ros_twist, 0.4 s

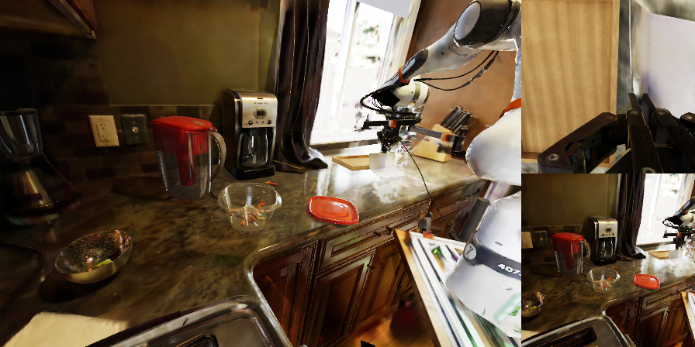R 663 134 109, 7 4 -100, -77 -63 -8, 9. Camera -507 375 363, 88 31 -37, 35 -94 4

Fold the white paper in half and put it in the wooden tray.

twist: {linear: {x: 0.090, y: 0.105, z: 0.059}, angular: {x: 0.11, y: -0.14, z: 0.00}}
gripper: {position: 0.000}
